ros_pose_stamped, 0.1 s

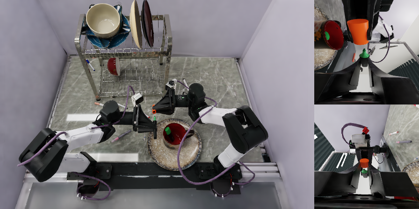R 230 0 227, 1 100 -1, -2 -1 -100, 25. L 138 7 232, -2 -100 0, 0 0 100, 26. Camera -184 8 956, 51 -2 -86, -1 -100 2
right_pose: {position: {x: 0.2299, y: 0.0005, z: 0.2267}, orientation: {x: -0.711, y: 0.010, z: 0.006, w: 0.703}}
right_gripper: {position: 0.0251}
left_pose: {position: {x: 0.1378, y: 0.0068, z: 0.2319}, orientation: {x: 0.708, y: -0.006, z: -0.008, w: 0.706}}
left_gripper: {position: 0.0256}

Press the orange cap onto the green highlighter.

right_gripper: {position: 0.0000}
left_pose: {position: {x: 0.1379, y: 0.0072, z: 0.2319}, orientation: {x: 0.708, y: -0.004, z: -0.007, w: 0.706}}
left_gripper: {position: 0.0000}
